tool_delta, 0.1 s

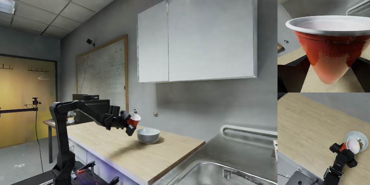R -52 242 971, 64 27 72, 60 41 -69, 73. Camera 378, 0 2 100, 100 1 0

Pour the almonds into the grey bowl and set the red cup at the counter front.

R470516462498500475498
